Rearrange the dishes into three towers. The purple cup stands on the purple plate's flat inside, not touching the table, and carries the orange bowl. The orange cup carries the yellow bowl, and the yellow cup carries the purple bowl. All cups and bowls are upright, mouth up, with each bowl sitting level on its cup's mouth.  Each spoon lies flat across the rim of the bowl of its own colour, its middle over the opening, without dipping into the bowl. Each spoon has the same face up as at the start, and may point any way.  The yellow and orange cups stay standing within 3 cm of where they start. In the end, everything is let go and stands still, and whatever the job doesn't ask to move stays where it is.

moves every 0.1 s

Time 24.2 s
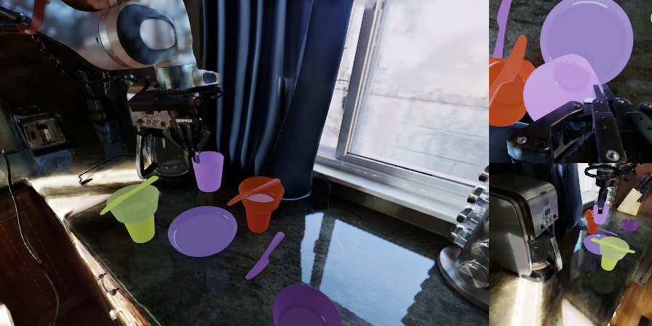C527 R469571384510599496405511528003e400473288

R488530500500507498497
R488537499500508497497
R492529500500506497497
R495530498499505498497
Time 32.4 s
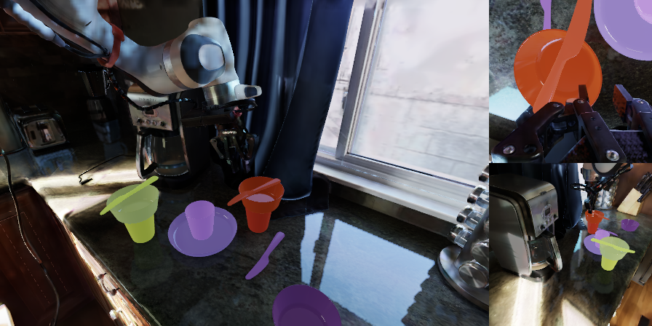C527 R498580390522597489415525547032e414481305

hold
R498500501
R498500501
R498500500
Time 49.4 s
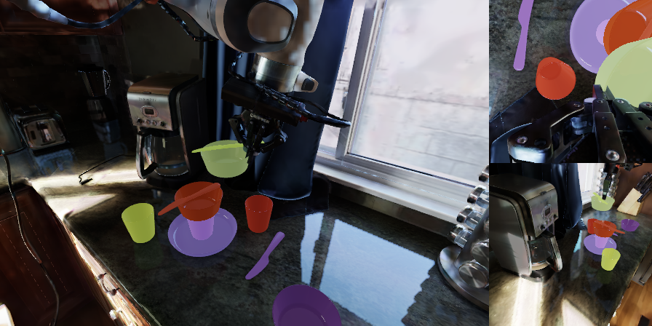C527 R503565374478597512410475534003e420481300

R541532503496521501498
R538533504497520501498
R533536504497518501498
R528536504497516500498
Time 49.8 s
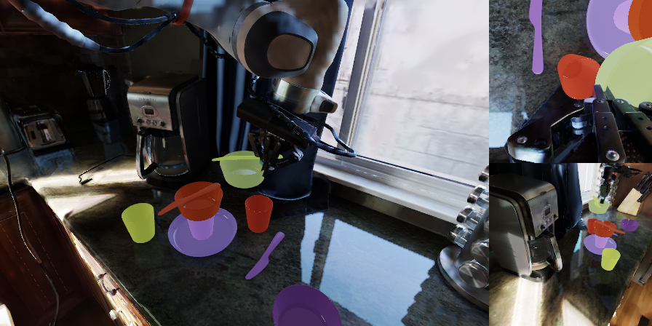C527 R512574374479596516417474550003e425485304

R524533504497514500498
R519529504497512500498
R515523503497509500498
R512520503497507500498
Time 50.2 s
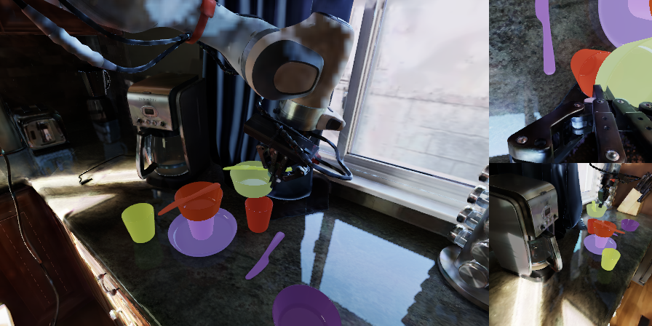C527 R517581374481597517422474557003e428487306

R510517502497506500498
R508516502497505501498
R508516502497504501498
R508516502497504500498
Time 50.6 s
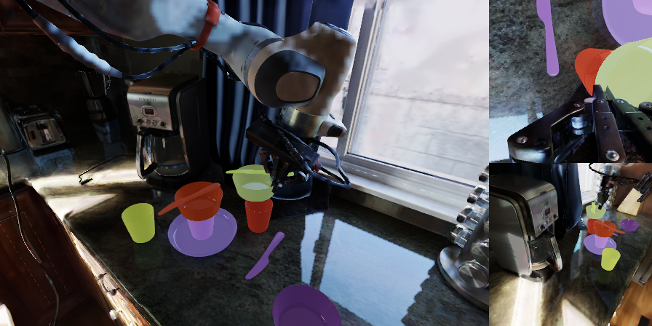C527 R518584374481597517424474559003e429488307

R508516502497504500498
R508516503497504500498
R506513503497503500498
R505511502497503500498
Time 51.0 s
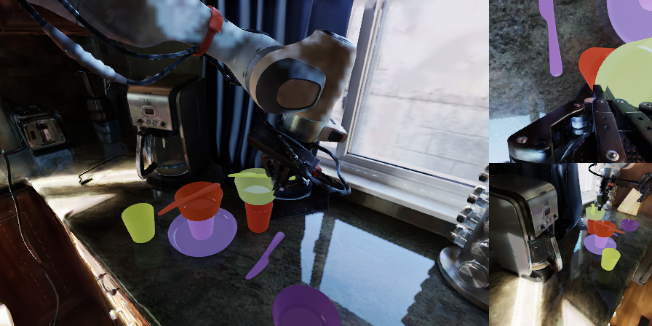C527 R519586374481597517424474560003e430489307

R505508502498503500498
R504507502498503500498
R504506502498503500498
R503507502497502501498
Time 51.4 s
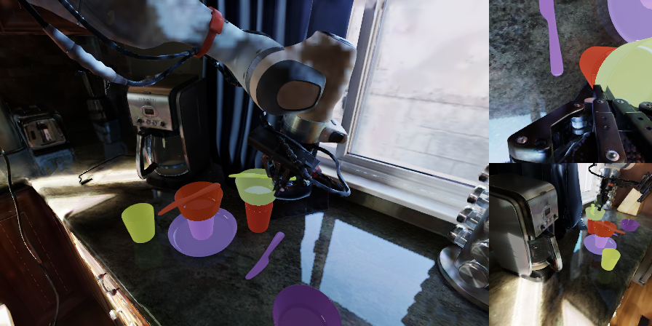C527 R519587374481597517425474561003e430489308

R503506502498502500498
R503505502
R503502502
R502499502
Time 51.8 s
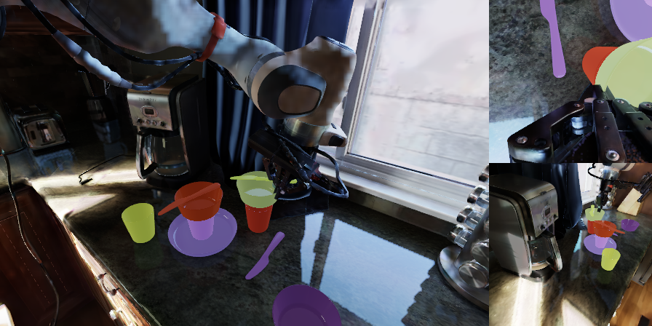C527 R520589374481597516426475563003e431490309

R501498502
hold
hold
hold
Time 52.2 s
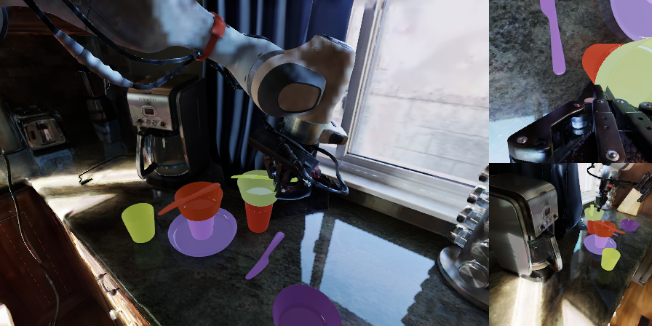C527 R520588375482597516426476563003e431491309

R499500498
R499500498
R498500499
R498500499
R498500499
R498500499
R498500499
R498500499
R498500499
R498500499
R498500499
R499505499
R500510500
R500513501
R502515502
R502513502
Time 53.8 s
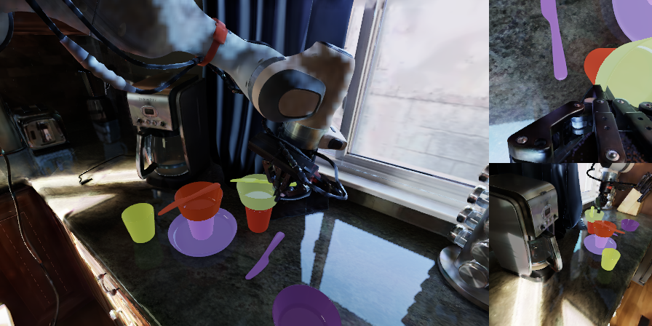C527 R520591374480597515426475563003e431491310

R503511503
R504507504
R504504504
R504503504502499498530
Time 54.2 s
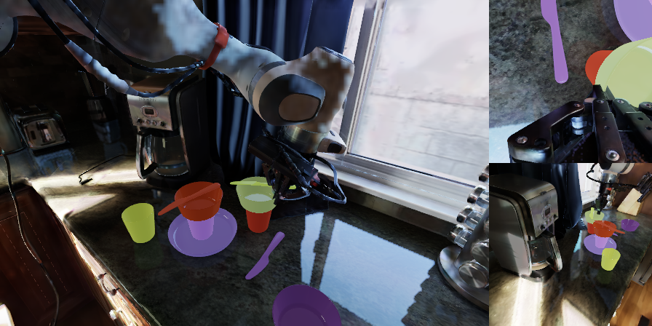C527 R520593374480597514427475563004e432492310

R504503504502499498530
R504503504502499498527
R504503504502499498518
R504494503502499499509
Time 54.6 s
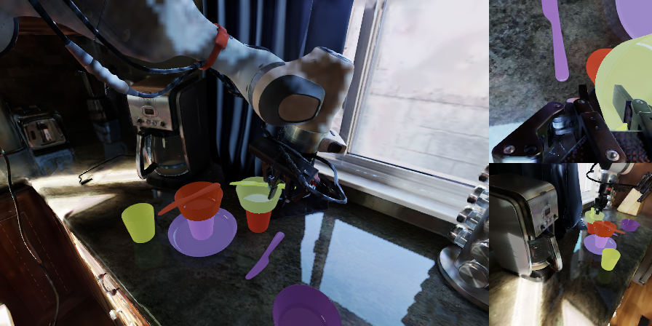C527 R520593374481597515426476563032e432492310

R504484501
R504469495500500498500
R503455488499500498500
R499460471496500495500
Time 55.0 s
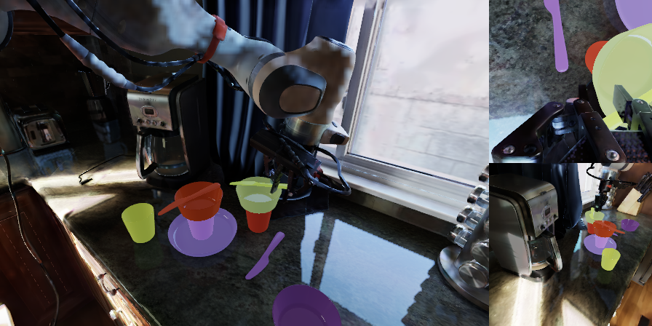C527 R522587375484597516425477562032e431491309

R495470455492501494500
R491483449491501493500
R487498447490502493500
R486507448490502491500
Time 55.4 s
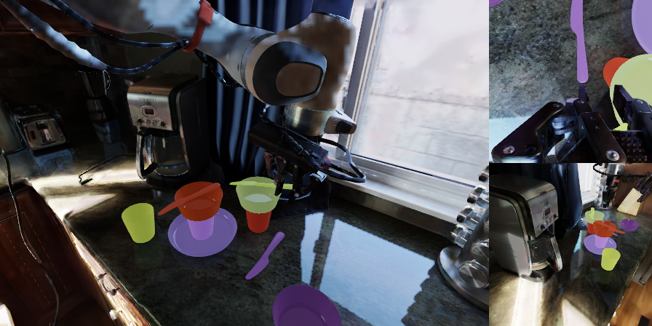C527 R523583362490599508423487563032e426485304

R485513448490502490500
R486510459492502492500
R486510460493502491500
R487511458492502490500
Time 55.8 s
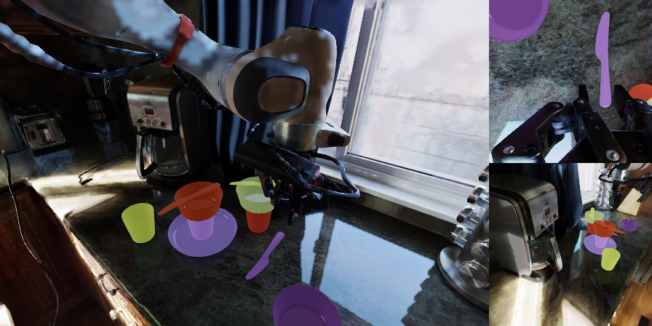C527 R521588350499600500423499563032e421481299

R487514453492502489500
R487511462494502492500
R487512462494502491500
R489511464494501491500
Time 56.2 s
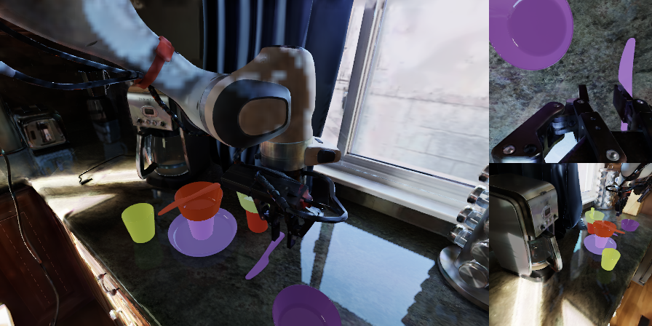C527 R520594339507599493423510563032e418479295

R489512465493501491500
R489511468494501492500
R491506475496502494500
R493504480498502495500
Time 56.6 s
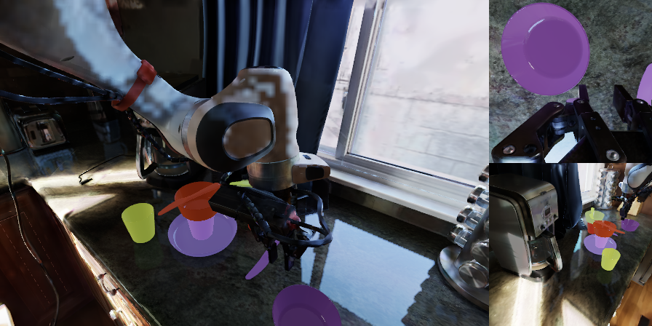C527 R518599331514598487424519562032e416478292

R495501483499502496500
R496501484499501496500
R496500485499501496500
R496500486499502496500
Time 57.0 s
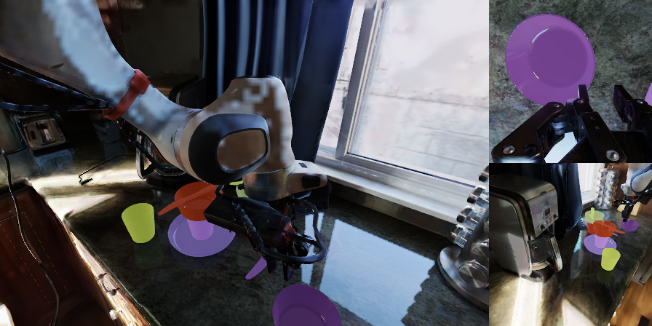C527 R517601328516598486424521562032e415477291

R496499487499502497500
R497499487499502497500
R498498488499501497500
R499497490499501497500
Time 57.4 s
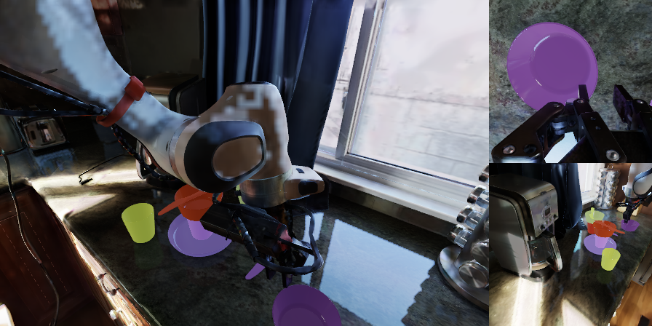C527 R517602326517597485425523562032e415477290

R499495492
R499494493
R499494494
R499494494
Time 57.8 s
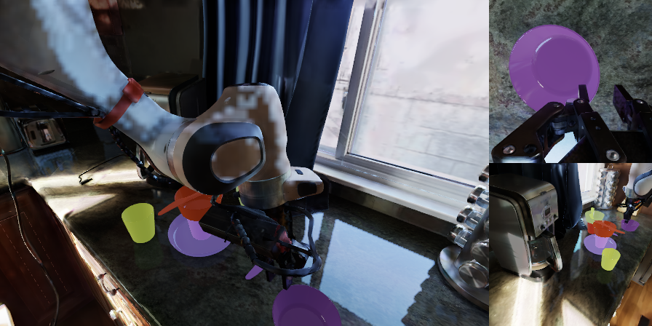C527 R517602325518597484425524562032e415477290

R499495495
R498496497
R499498499
hold
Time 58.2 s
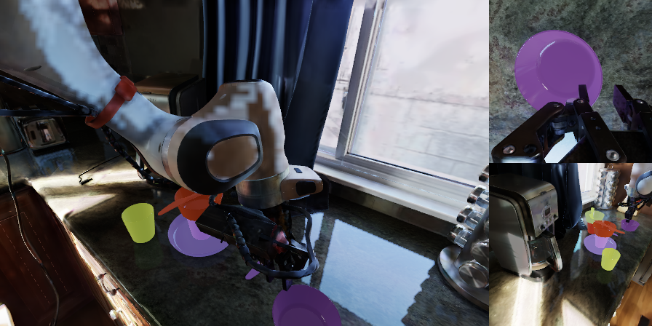C527 R516601323519597484426525562032e413476288

hold
hold
hold
hold
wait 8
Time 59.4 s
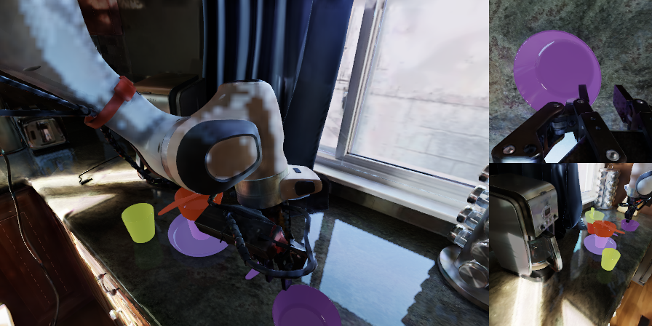C527 R516601323519597484426525562032e413476288

hold
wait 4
R502508500
R502518499
R502525498
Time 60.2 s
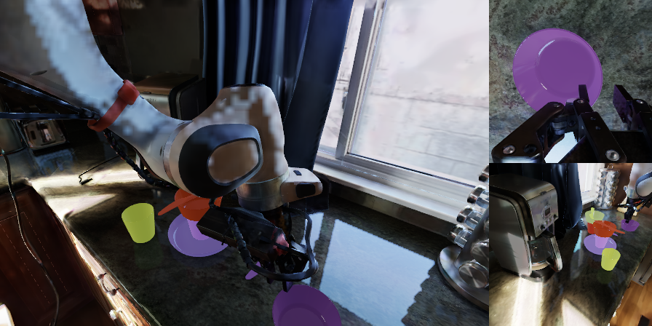C527 R517603324519597484426525562032e415477290

R501529498
R500528497
R499525497
R498520497
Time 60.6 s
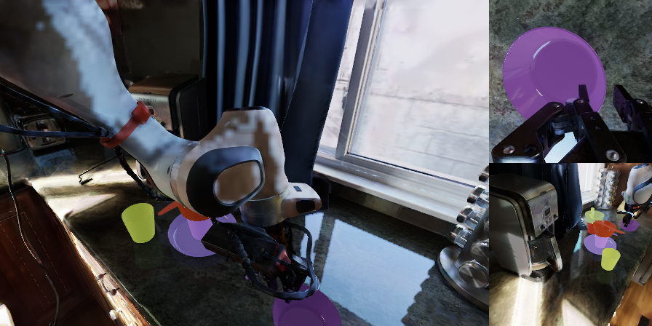C527 R518611323520596483425527561032e418479294

R498517498502502501500
R497511498502502501500
R497506498502502501500
R496503499503502501500
